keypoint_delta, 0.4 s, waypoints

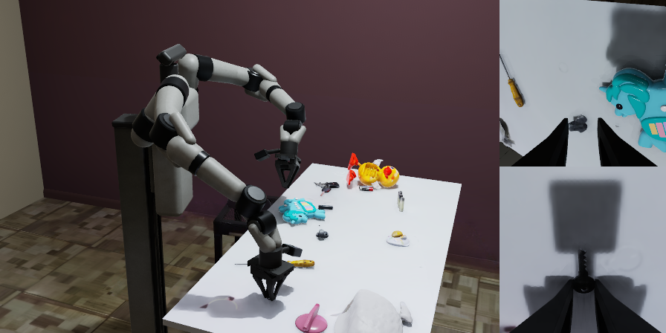R 51 795 1236, 0 100 0, 76 0 -65, 18. L 115 675 1684, -10 88 -46, 28 47 84, 24. Base. Camera 807, 0 34 94, 100 0 0

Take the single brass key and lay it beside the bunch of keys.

R503463509501495521488501527 L506505507488496488488484484 B500500501
